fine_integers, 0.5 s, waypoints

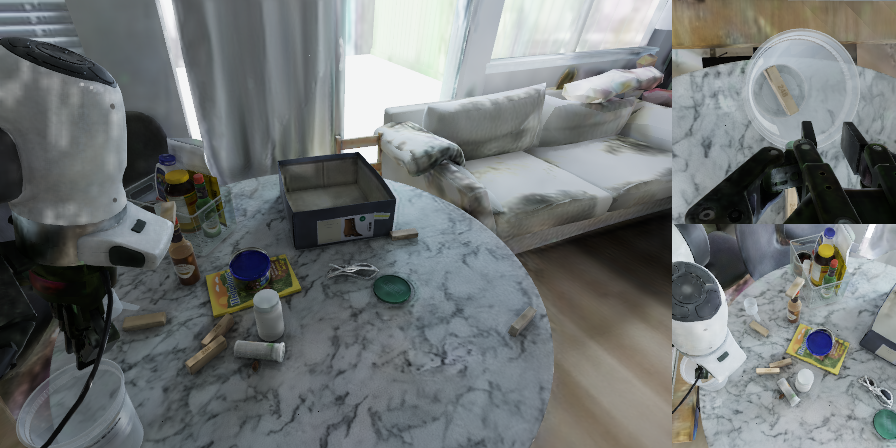R 261 -113 200, -26 19 -95, 7 98 17, 27. Camera 237 -516 577, 66 47 -58, 58 -81 0
26127,-11276,20024,-660,-28576,-2632,2655

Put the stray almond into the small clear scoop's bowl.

42165,-18400,10292,8113,-30168,-149,3404
